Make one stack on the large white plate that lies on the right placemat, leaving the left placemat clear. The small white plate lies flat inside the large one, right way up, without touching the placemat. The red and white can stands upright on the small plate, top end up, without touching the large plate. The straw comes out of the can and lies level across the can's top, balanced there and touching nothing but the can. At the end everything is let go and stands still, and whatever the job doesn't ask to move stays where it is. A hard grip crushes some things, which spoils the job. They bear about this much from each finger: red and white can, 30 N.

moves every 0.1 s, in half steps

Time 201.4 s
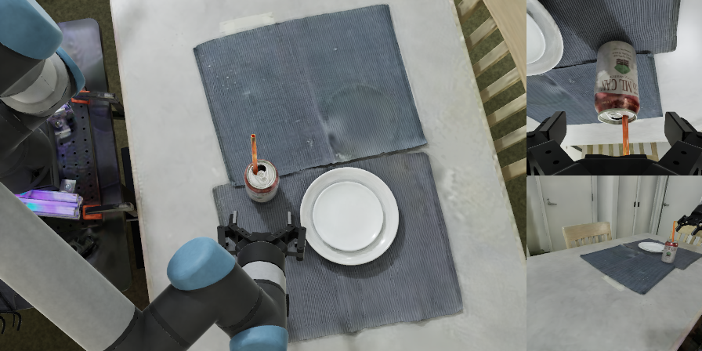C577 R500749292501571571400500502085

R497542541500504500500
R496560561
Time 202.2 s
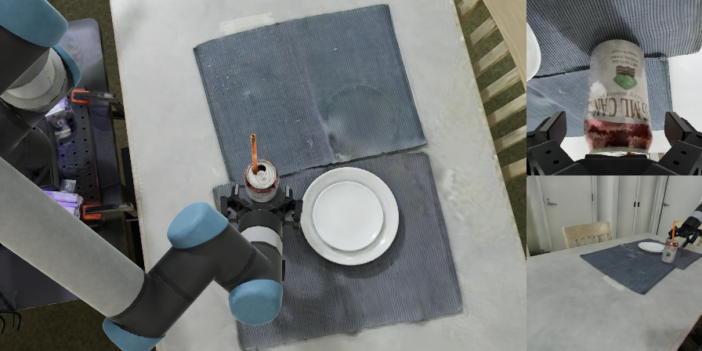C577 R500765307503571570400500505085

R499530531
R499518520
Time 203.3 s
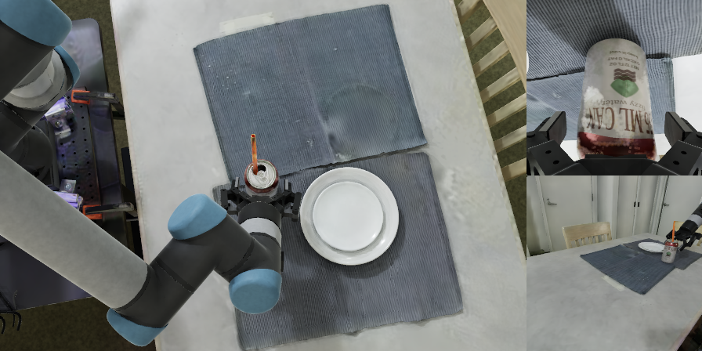C577 R500768310503571571400500505085

R501498499500500500478
R501498499500500500478
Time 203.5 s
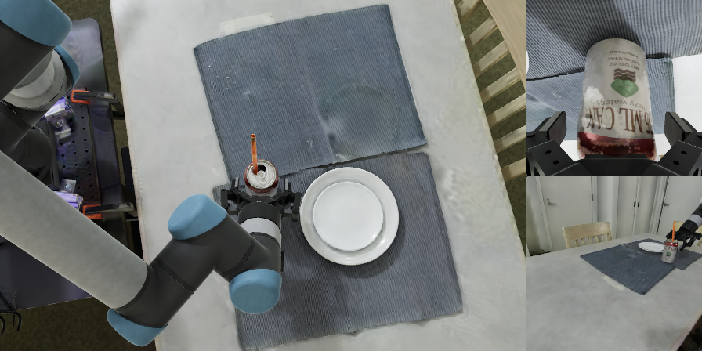C577 R500768310503571571400500505085

R501498499500500500478
hold
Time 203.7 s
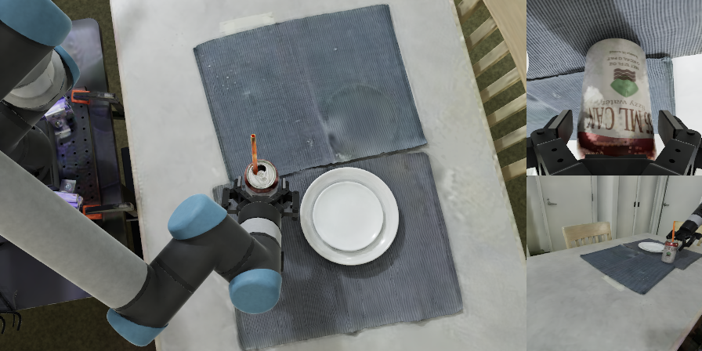C577 R500768310503571571400500505069

R501498499500500500489
hold
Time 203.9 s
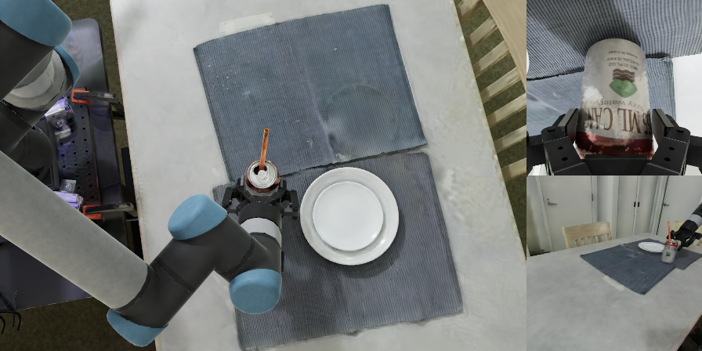C577 R500768310503571571400500505063

R501494499
R501492499
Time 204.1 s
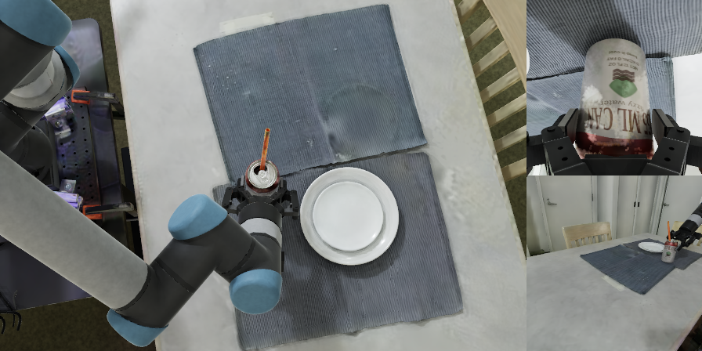C577 R500768310503571571400499505063

R506476497
R512460495
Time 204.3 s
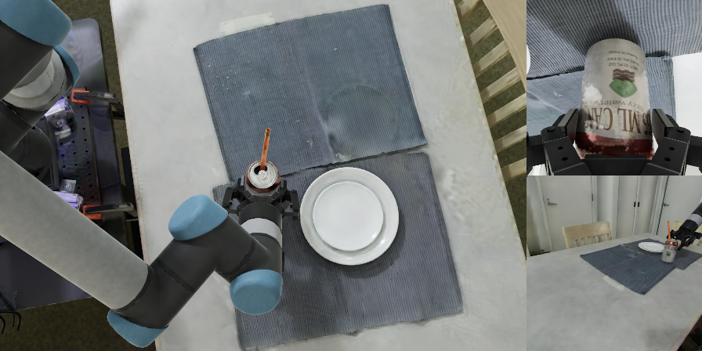C577 R500767310503571571400499505063

R530440488
R549424482
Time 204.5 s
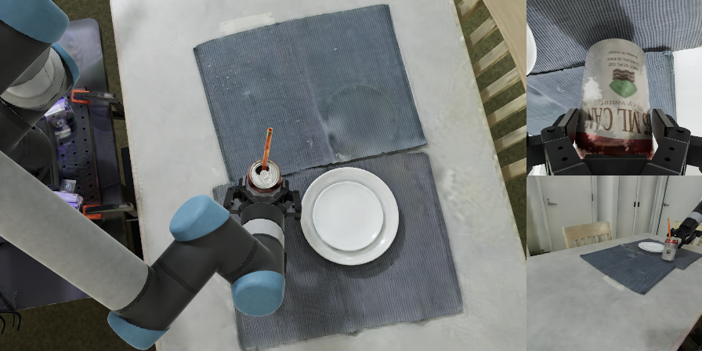C577 R501764309503571571400499505063

R580424472499502499500
R606428464
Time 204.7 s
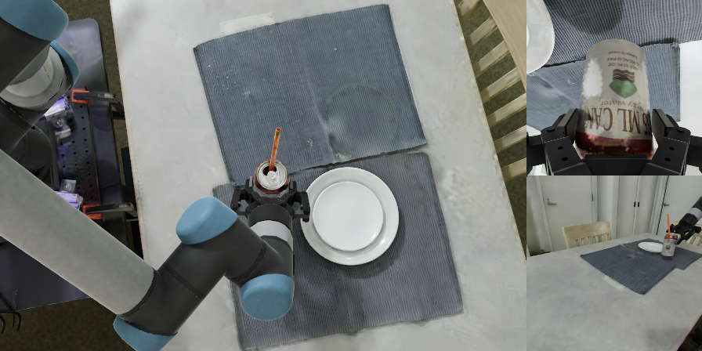C577 R506759308503571571400499505063

R635446454499504499500
R656464448
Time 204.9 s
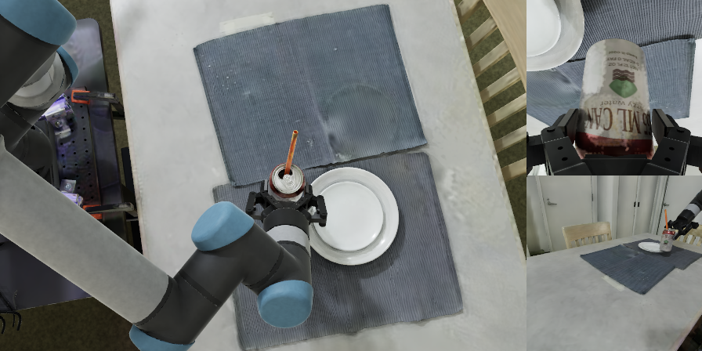C577 R513755305504571570400500506063

R662484445
R660498447500504500500
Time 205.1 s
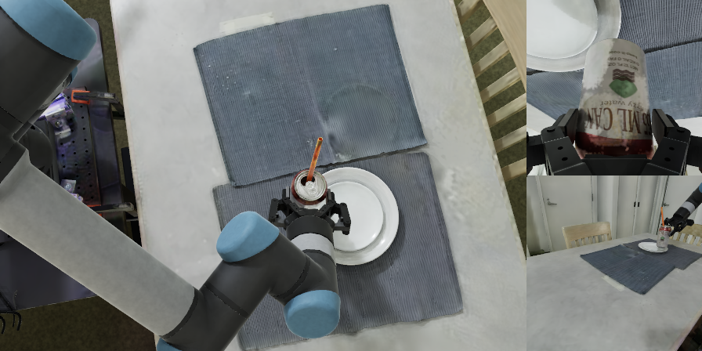C577 R523754301505571570400500507063

R642512453
R625522461
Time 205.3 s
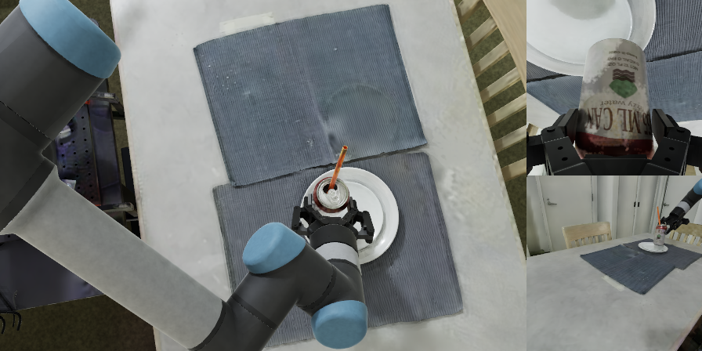C577 R532754298505571570400500508063

R593524471
R570522479
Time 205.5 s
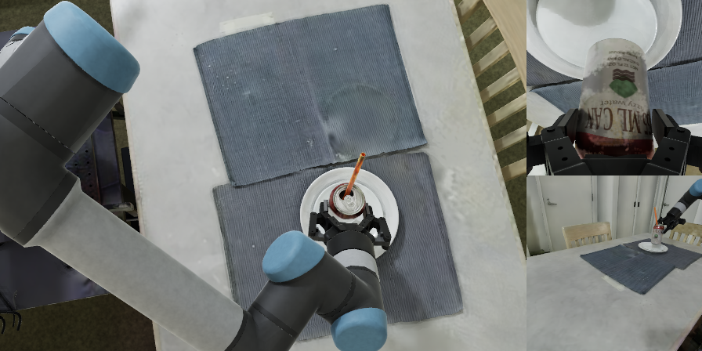C577 R538756296506571570400500508063

R544516489
R526510495
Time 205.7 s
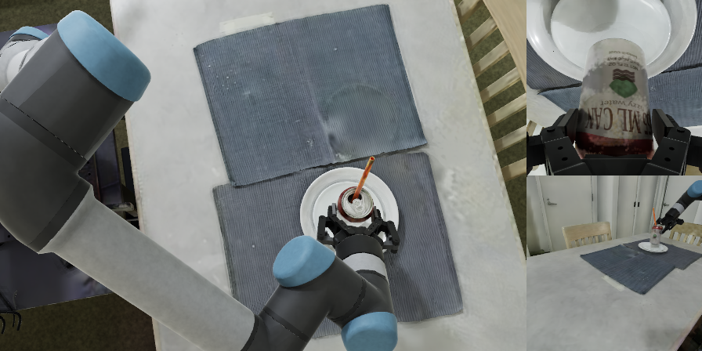C577 R541757295506571570400500508063

R514506501
R507504502
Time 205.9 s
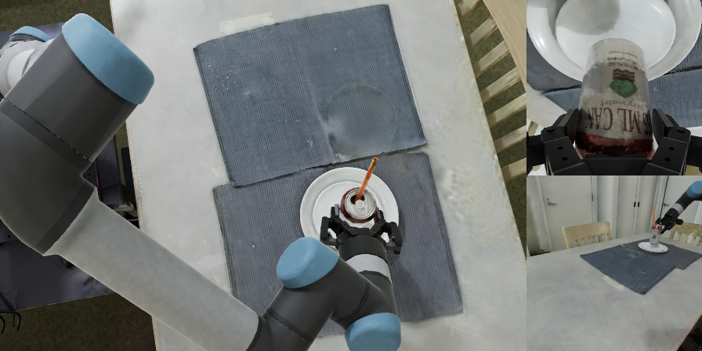C577 R542757295506571570400500508063

R504502502
hold
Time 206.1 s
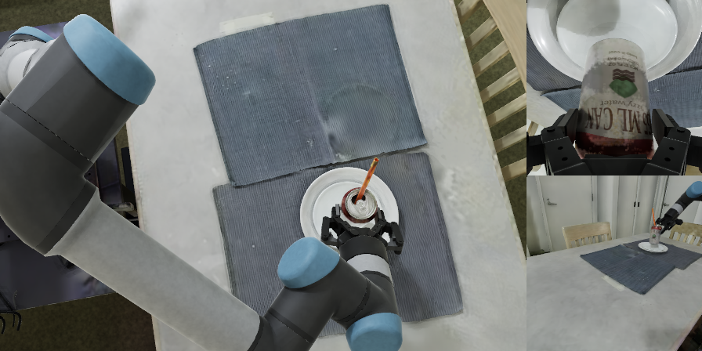C577 R543757295506571570400500508063

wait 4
R499508501
R497514500
R497526500
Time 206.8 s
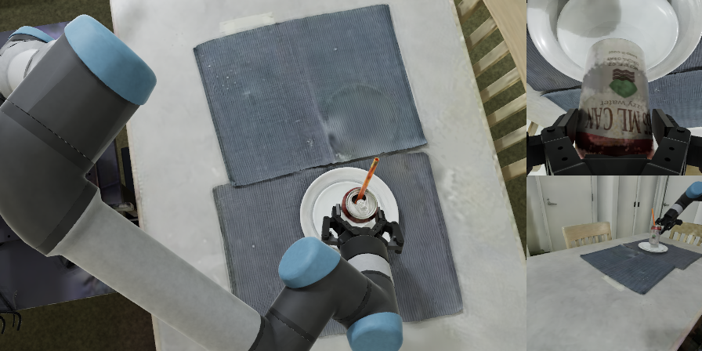C577 R543758295506571570400500508063

R497536500
R497538500
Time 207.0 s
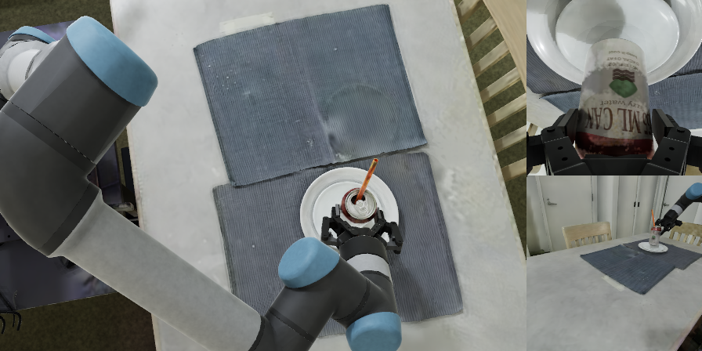C577 R543760295506571570400500508063

R497536500
R497530500
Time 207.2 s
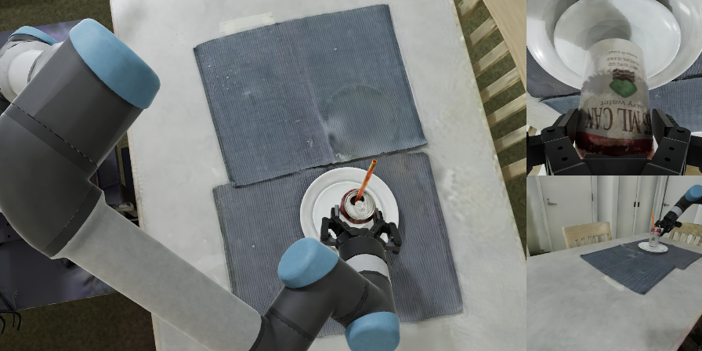C577 R543762295506571570400500508063

R497524500
R497516500
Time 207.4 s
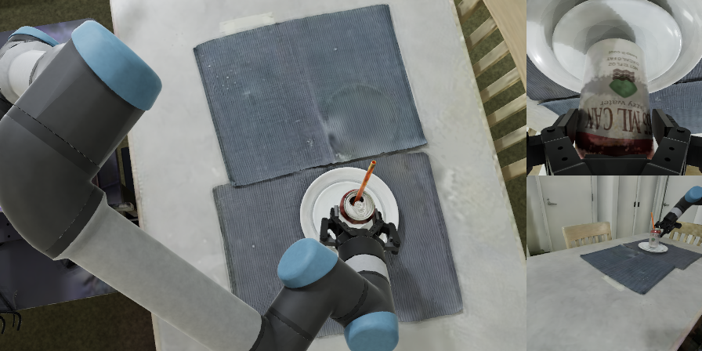C577 R543763295506571570400500508063

R499510499
R499506499
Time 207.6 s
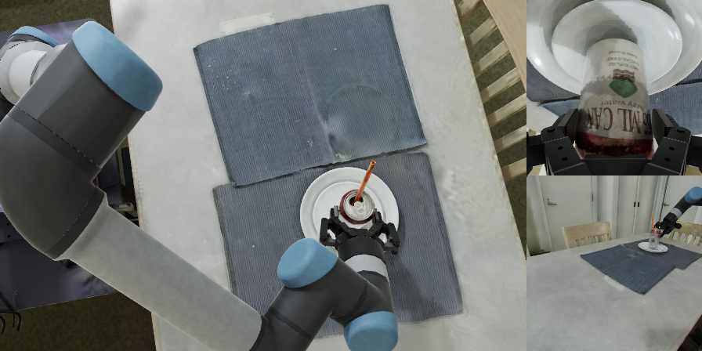C577 R543763295506571570400500508063

R499506499
R499504499
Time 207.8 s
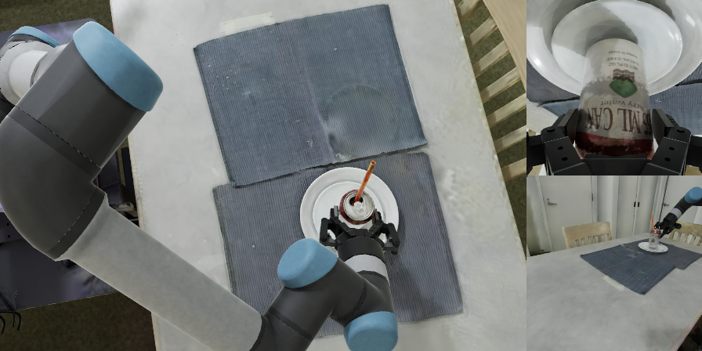C577 R543764295506571570400500508063

hold
hold
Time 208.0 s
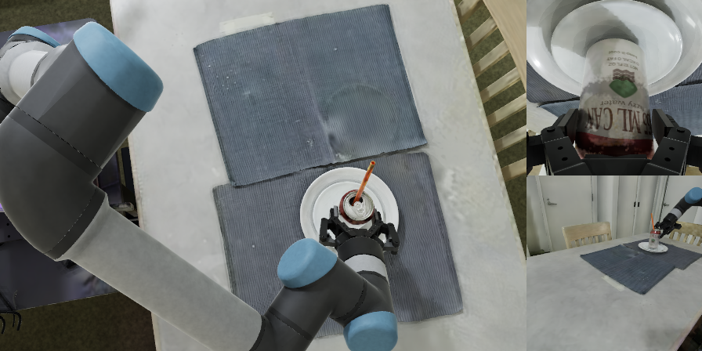C577 R543764295506571570400500508063

hold
hold
R499500499500500500517
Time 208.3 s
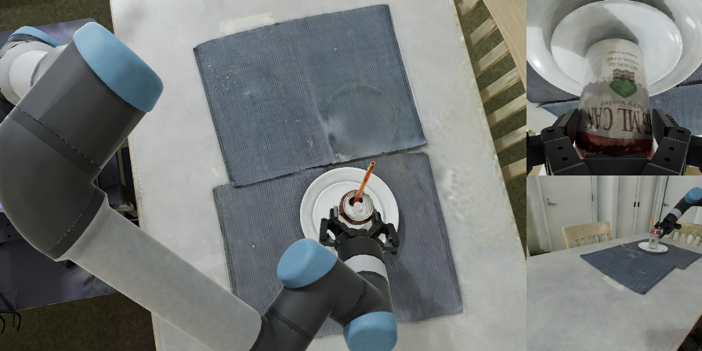C577 R543764295506571570400500508063

R499498499500500500517
R500484500500500500517
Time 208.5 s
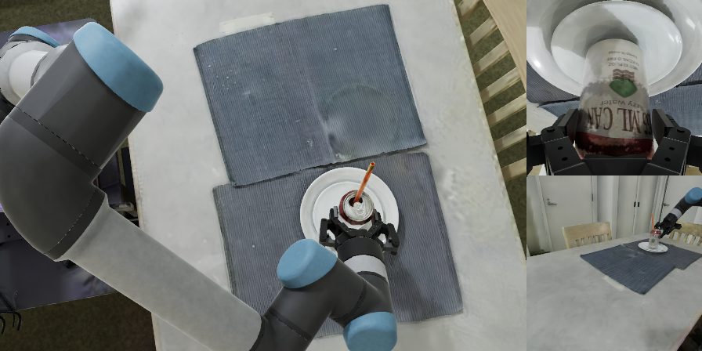C577 R543764295506571570400500508068

R499470501500500500517
R500444503500502500507
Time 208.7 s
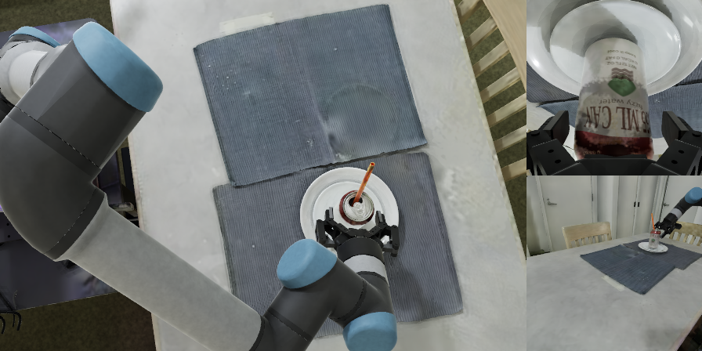C577 R542763295505571570400500508080

R501418501
R505408512500502503500
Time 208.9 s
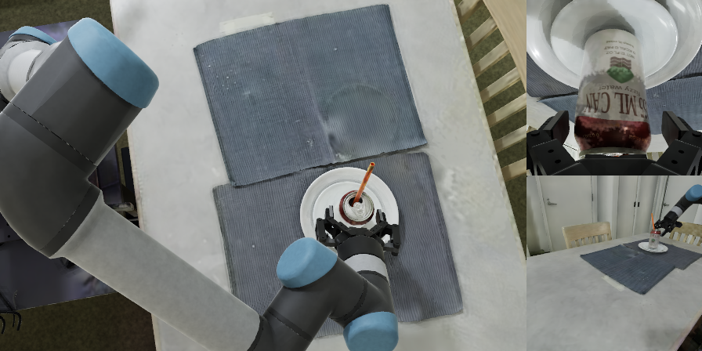C577 R542760295505571570400499508080

R508404523500502506500
R511412539500504508500
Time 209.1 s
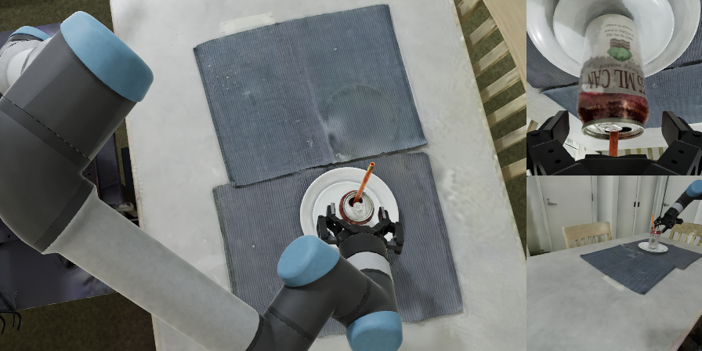C577 R542755296505571571400498509080

R514422553501504510500
R514436553501504510500
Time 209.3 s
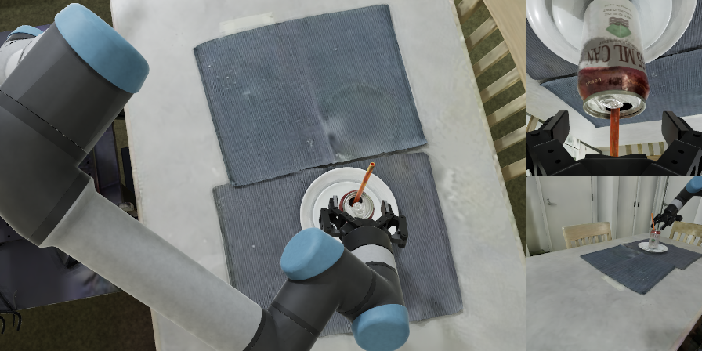C577 R543750299504571571401496510080

R512448549500504508500
R510462534500504506500
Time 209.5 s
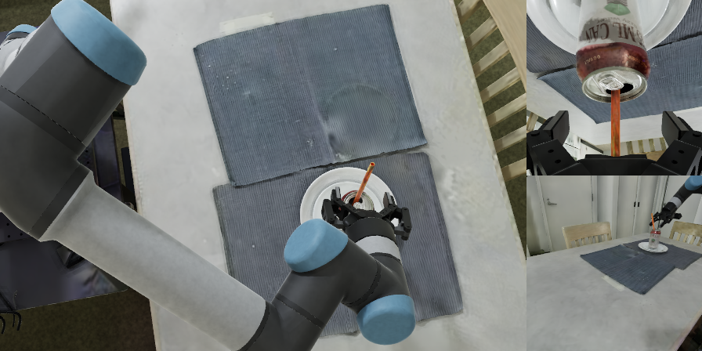C577 R543748302503571571401494510080

R508472523
R507480513
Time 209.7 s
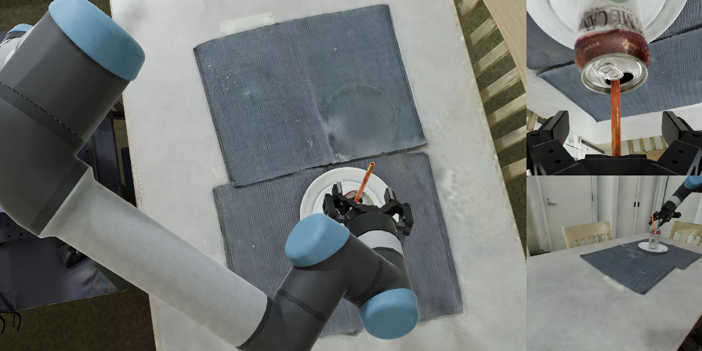C577 R544747303503571571401493511080

R505484509
R505486506
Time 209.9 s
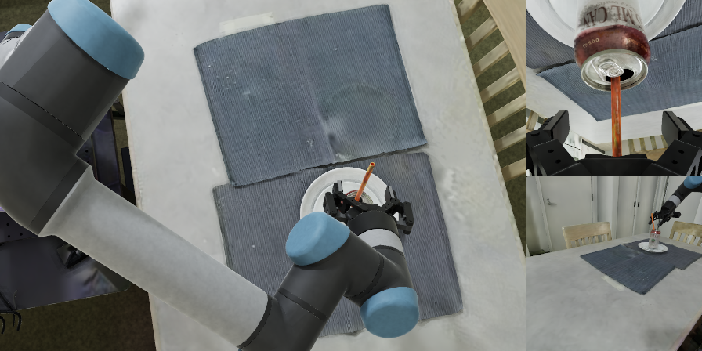C577 R544746303503571571401492512080

R504488504
R503490503
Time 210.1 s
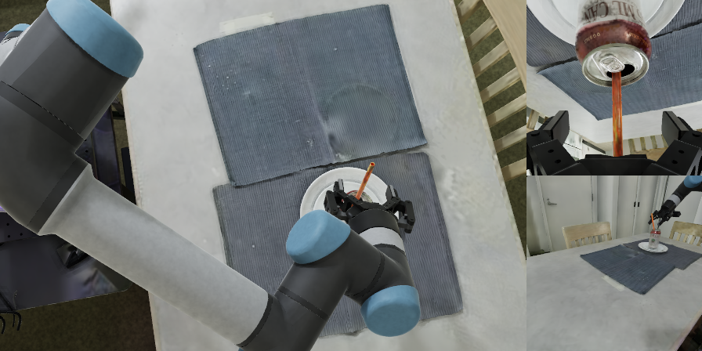C577 R544745304503571571401493512080

R501494501
hold
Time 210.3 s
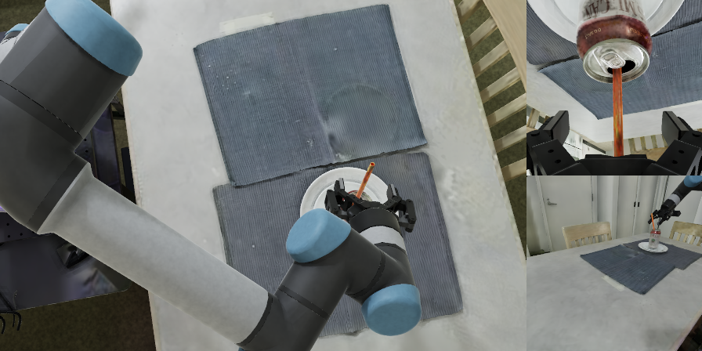C577 R544745304503571571401493512080

hold
hold
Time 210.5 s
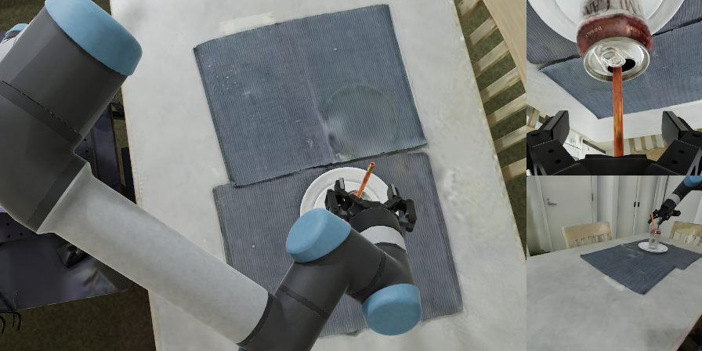C577 R544744304503571571401493512080

hold
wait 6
R500502500500498500460
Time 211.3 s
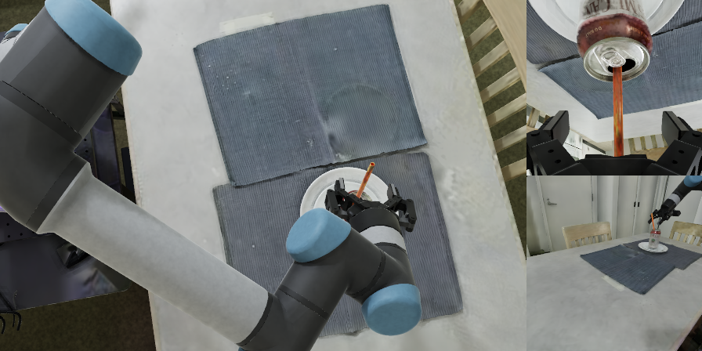C577 R544744304503571571401493512080

R499502501501498499460
R497500503500498497460
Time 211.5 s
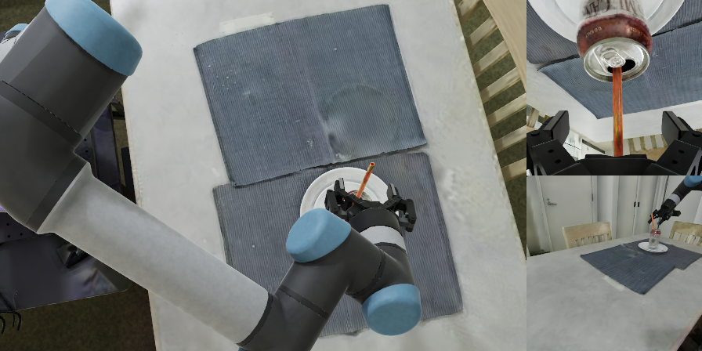C577 R544744304503571571401493511075

R497500503
R497498503500500497460
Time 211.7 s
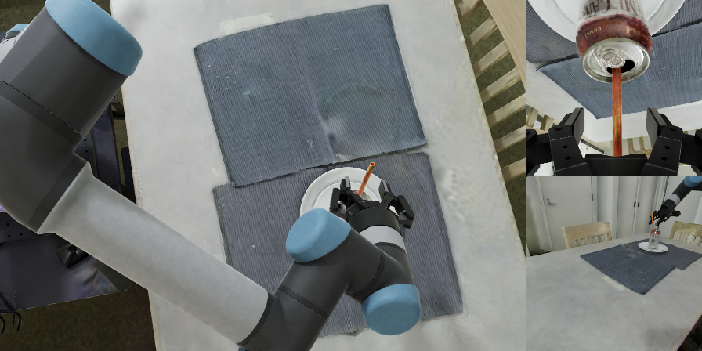C577 R544745304503571571401494511048

R499496501500500497460
R499496501499500499460
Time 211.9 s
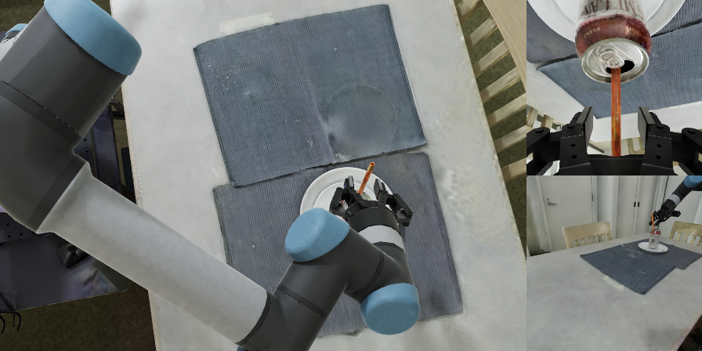C577 R544745304503571571401494510036

R500494500499500499460
R500494500500500500468
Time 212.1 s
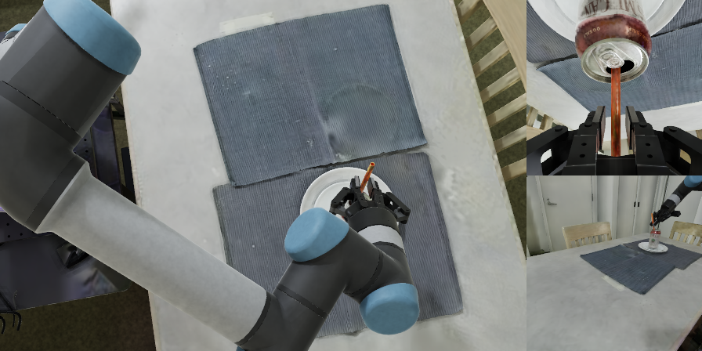C577 R544745304503571571401494510013

R500496500500500500481
R500492503500500500493
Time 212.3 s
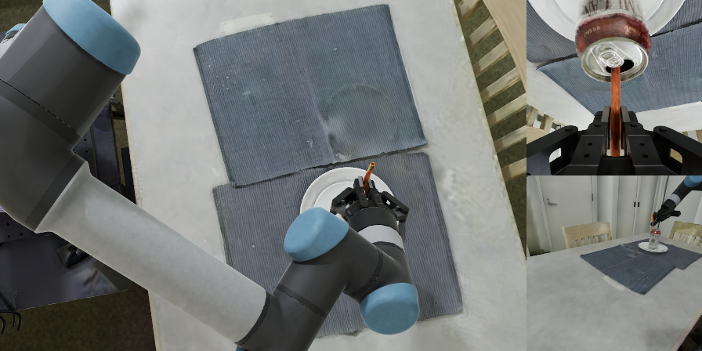C577 R544745304503571571401494510008

R500488503500500500493
R501470507500500500493
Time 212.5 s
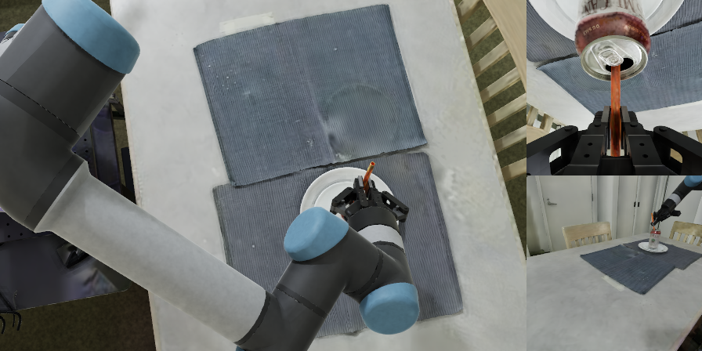C577 R544744304503571571401494510008

R501452513
R503426521
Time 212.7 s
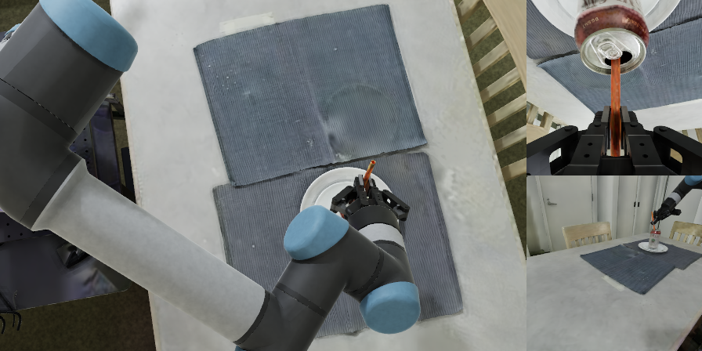C577 R544742305503571571401494510008

R506404533
R510384540
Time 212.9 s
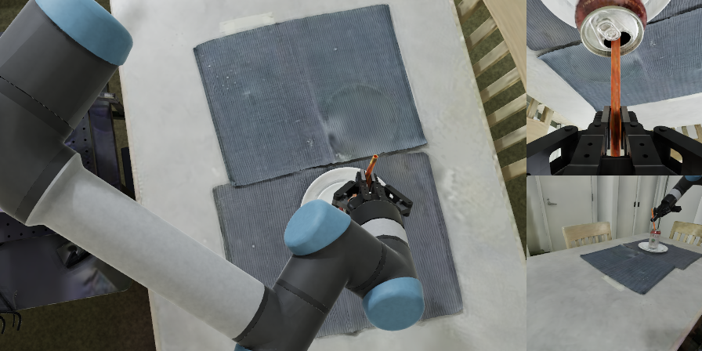C577 R544736306503571571401494510008

R511372547
R512366549497500500493
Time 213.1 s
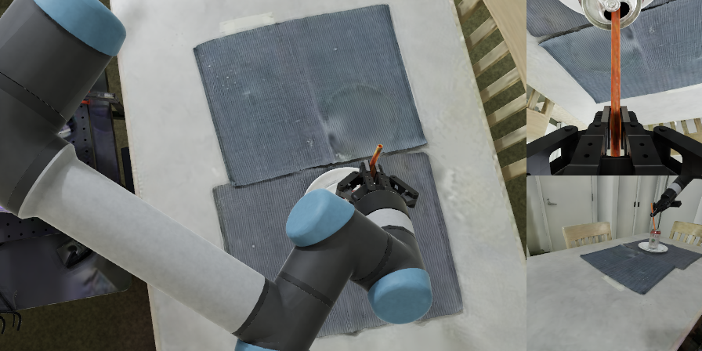C577 R545729309503571571401494511008

R512366549
R508390539479500501493
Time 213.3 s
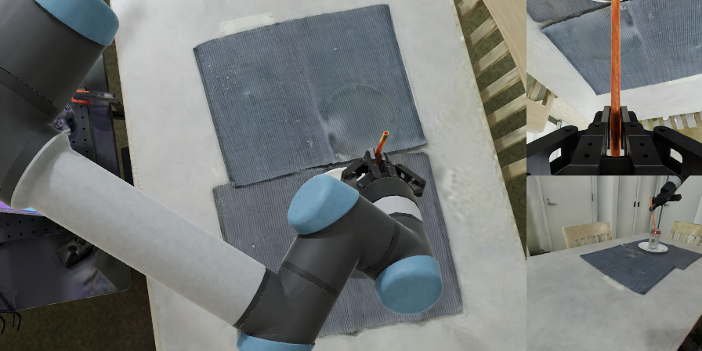C577 R545721312503571570401494511008

R506412530462498503493
R501466513435498503493
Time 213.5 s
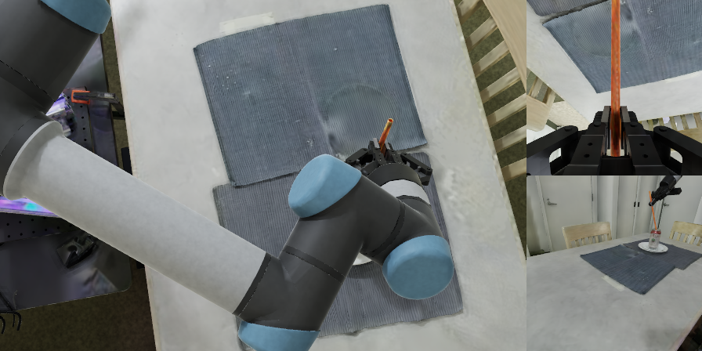C577 R545716314503576565401495511008

R499510499415496505493
R498556486399496503493
